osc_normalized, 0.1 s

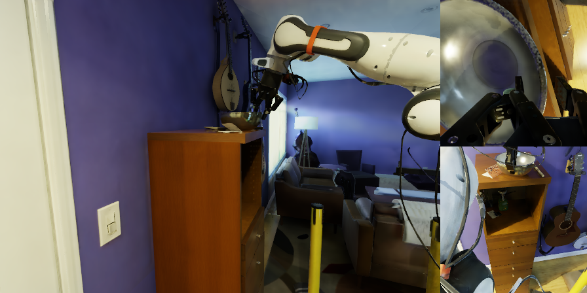R 631 -13 665, 38 1 -93, -93 -4 -38, 40. Camera 142 705 643, 70 -70 -12, -71 -70 -2

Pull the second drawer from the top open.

[-0.077, -0.025, 0.034, 0.019, 0.002, -0.038, 0.09]
